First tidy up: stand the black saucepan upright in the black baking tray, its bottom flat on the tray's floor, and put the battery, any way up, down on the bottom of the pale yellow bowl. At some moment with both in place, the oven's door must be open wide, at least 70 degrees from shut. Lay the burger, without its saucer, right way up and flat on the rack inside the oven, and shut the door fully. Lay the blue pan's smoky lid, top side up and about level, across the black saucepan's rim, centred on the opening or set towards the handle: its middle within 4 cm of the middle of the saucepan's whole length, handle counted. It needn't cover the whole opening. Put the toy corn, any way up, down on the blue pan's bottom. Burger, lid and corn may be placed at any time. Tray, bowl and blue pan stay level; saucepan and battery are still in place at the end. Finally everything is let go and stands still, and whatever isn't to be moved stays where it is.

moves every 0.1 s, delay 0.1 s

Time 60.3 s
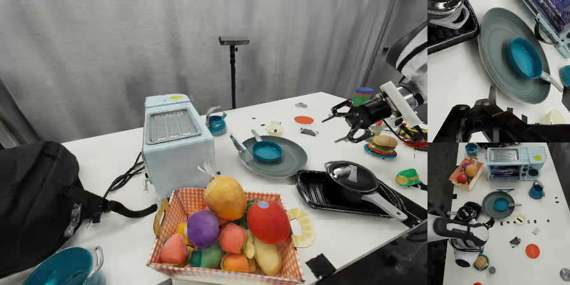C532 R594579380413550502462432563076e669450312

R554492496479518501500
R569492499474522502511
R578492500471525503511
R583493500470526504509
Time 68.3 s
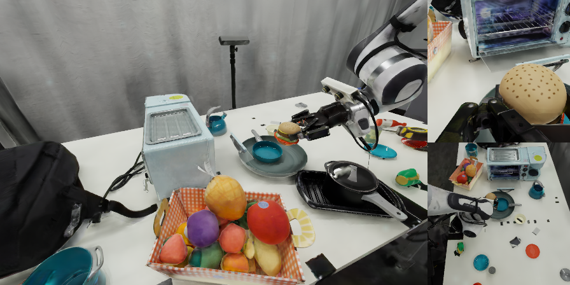C532 R552572372407536500500499600064e651454314

R465492507498500504490e486513504
R458491506497499504490
R439491502497498505490
R424492499498497505490
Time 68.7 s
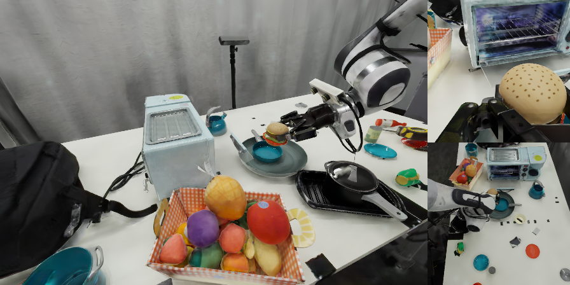C532 R542572371406534498498499600064e647458315

R415496498498497505490
R411499499498497504490
R421502502497498504490
R431504506497499504490
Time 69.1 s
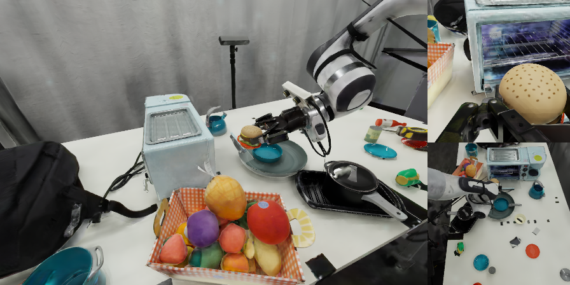C532 R519572367405531493493499600064e636465315

R450504510498499504490
R464503513498500503490
R480500514498500503490
R490497514
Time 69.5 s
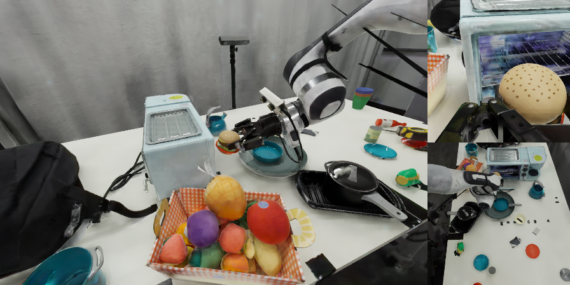C532 R503574366405529492491499600064e627474314

R496494512
R497493510
R498492508
R498492507
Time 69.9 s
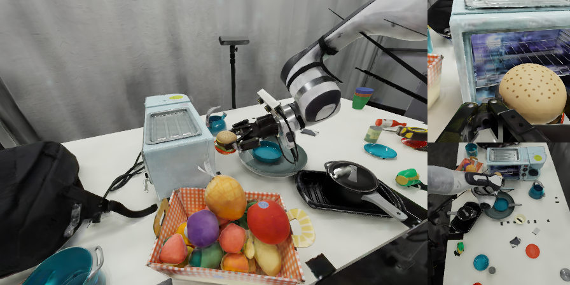C532 R502575368404529493492499600064e626477314

R498492505
R499494503
R500497501
hold
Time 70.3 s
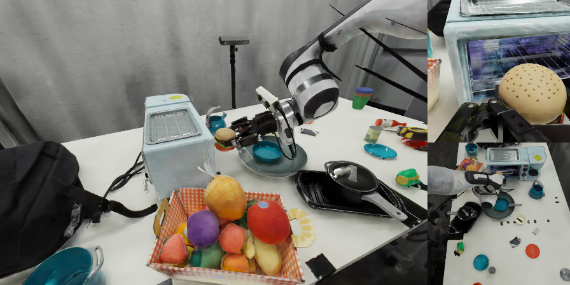C532 R501573369404528492491500600064e626477315

hold
hold
hold
R500498498
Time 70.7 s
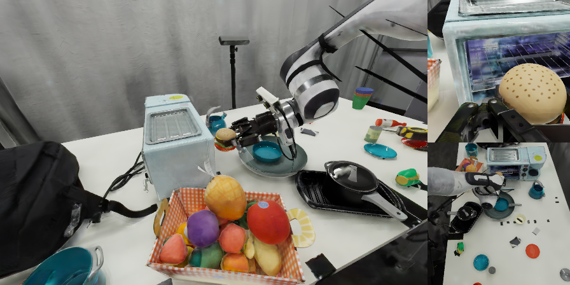C532 R502574369404528492492501600064e627478315

R500498499
hold
hold
hold
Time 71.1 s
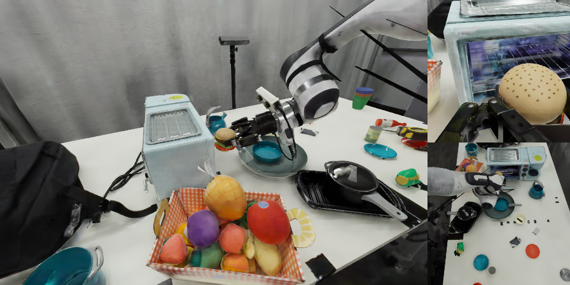C532 R501573369404527492491501600064e627478315

hold
R491500499
R482499498
R467500496
R454502494
R445505494500500500490
R442508496
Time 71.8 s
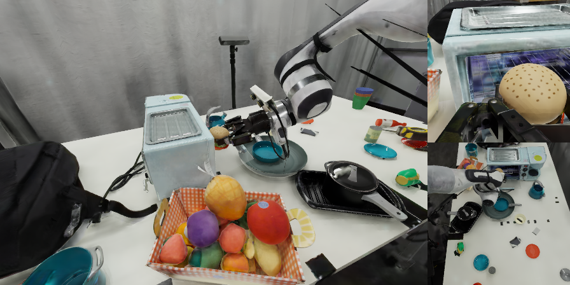C532 R494571368404525490489500599064e623481313

R447511500
R452510503
R461508505500503499490
R469510507500503498490
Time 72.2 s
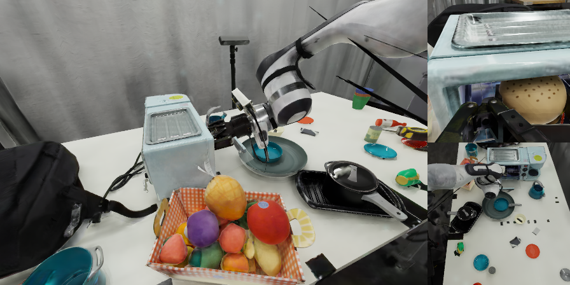C532 R480572365404524488488500599064e615490309

R478510507500503497490
R483511507500503497490
R487509507500503497490
R489508505501503497490
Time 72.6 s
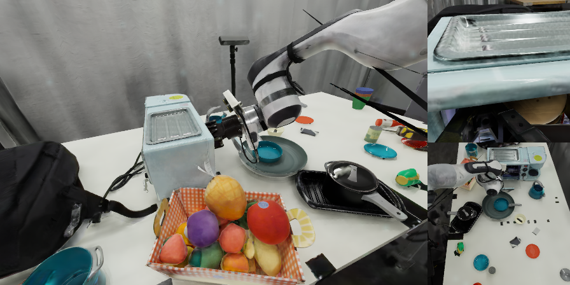C532 R474572365404524488488501599064e611496306

R492507504501503497490
R494507503501503497490
R495507503500502497523
R496507503500502497523
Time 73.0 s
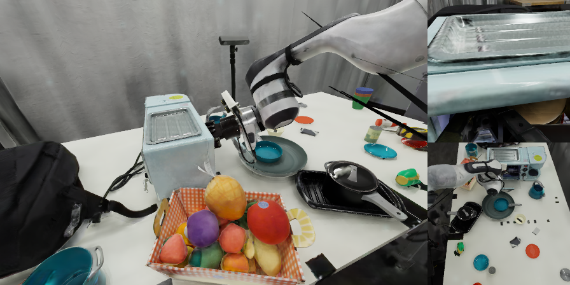C532 R473573366403523489489500599064e610499305

R496506502500502497523
R496506501500502497516
R497504500500501498507
R499503500
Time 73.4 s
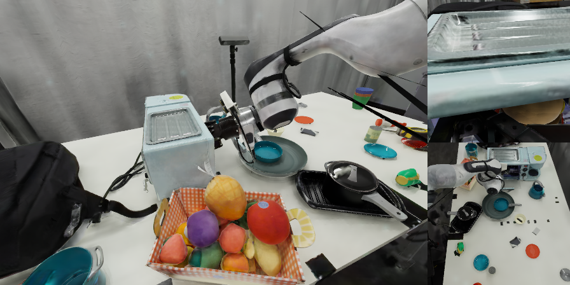C532 R472574366404525490490500600087e609500304

R501502501
R502501501
R502501501
hold
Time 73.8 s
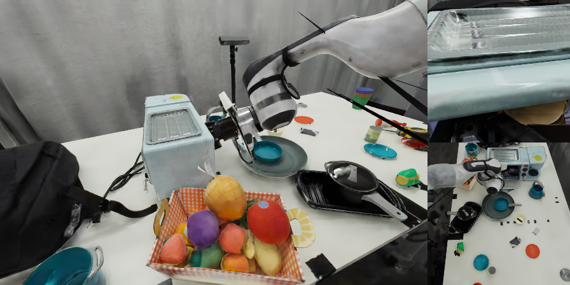C532 R471575366404526491490500600087e608501303

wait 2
R509498501
R518497502
R533494503
R545490501
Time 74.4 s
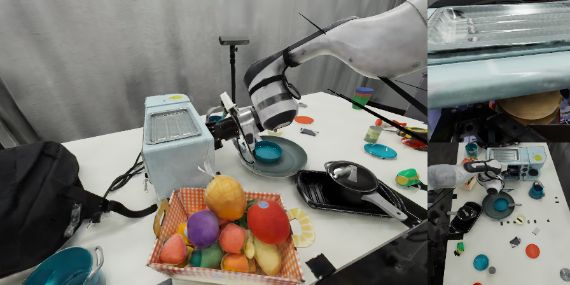C532 R473576368404527491491501600087e609500305

R556483499
R563478495
R562476491
R558476487
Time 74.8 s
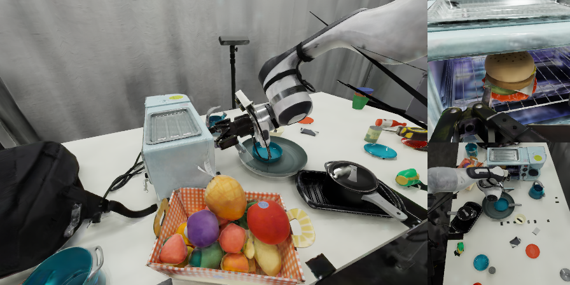C532 R487576373404527493493501600087e617491311

R546479483
R534481481
R521484481
R511486482
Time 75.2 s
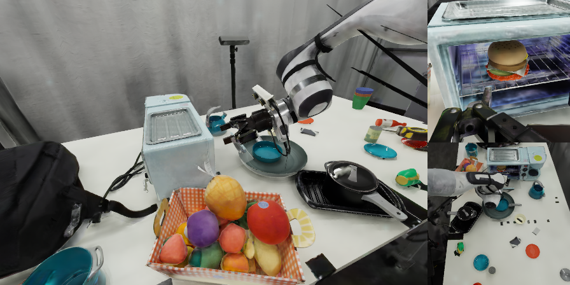C532 R500573374404528492492501600087e626481315

R505487484
R503487486
R503487488501500503500
R503487490501500503500
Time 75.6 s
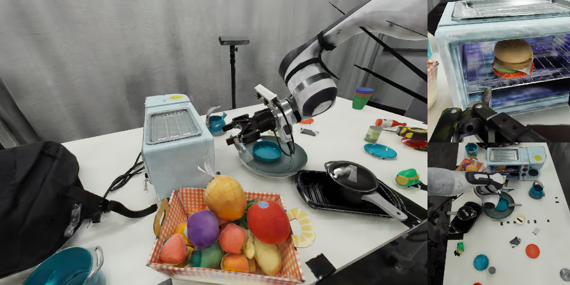C532 R501573372404528491491502600087e627478315

R503489491
R503493493
R503497495
R502501497
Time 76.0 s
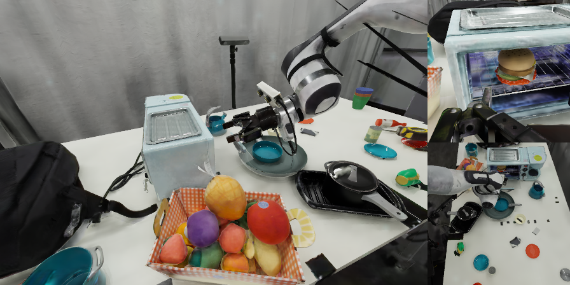C532 R502569370404526491491500600087e628475315

R500502499
R499502500
R498501501
R498501502
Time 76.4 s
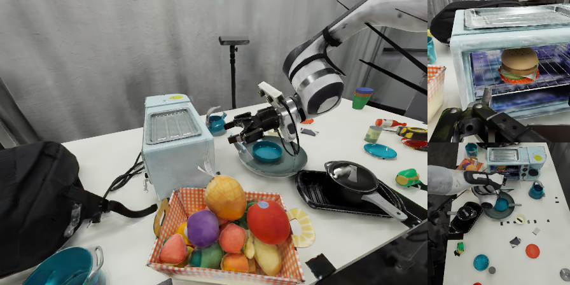C532 R502569369404526491491500600087e628474315

R498501502
R498501502
R498501502
R498501502
R498501502
R498501502
R498501502
R498502502
R498502501
R498502501
R498502500
R499502500
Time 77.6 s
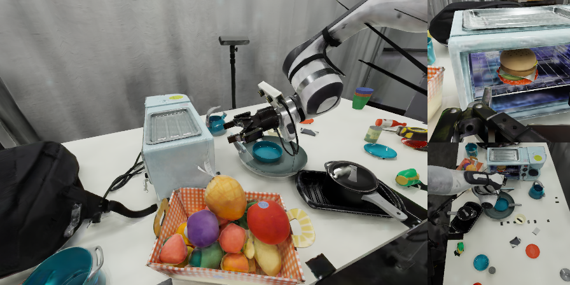C532 R502569369404526491491500600087e628475315

hold
hold
hold
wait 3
R511502500501500497460
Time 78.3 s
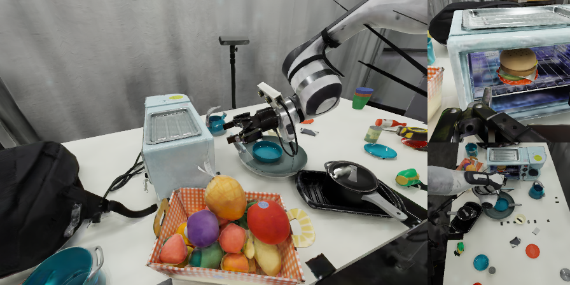C532 R502569369404526491491500600087e628475315

R521503499501500494460
R544506498501500488460
R565508496502500482460
R581512493502499479460
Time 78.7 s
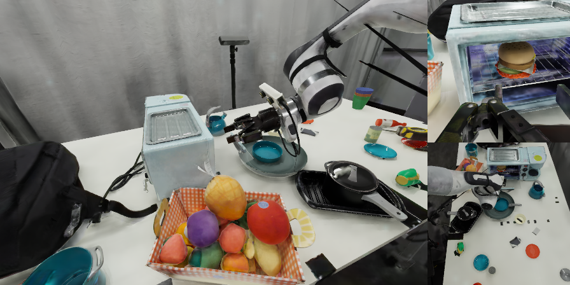C532 R506572370405529492492500600060e629473315

R589514489502499477460
R579527485501498479460
R566540482501498482464
R543548481500498488474
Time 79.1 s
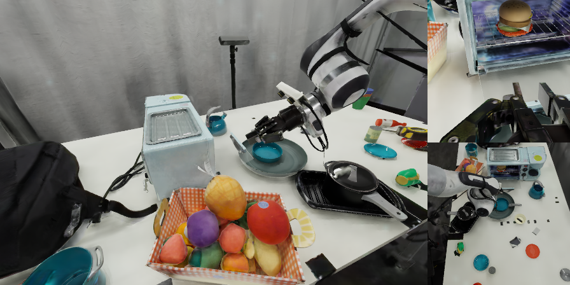C532 R526578371411545493492499600022e634465314

R524551482500498492483
R503540485501498495493
R487530489501499496500
R475517494502499497500
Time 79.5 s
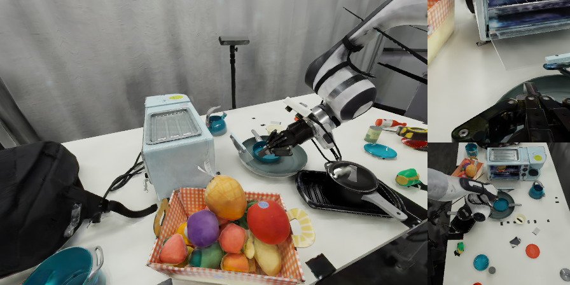C532 R532591365414551491491502600000e634467315

R467509497502500498500
R469497498
R474488500
R478474500
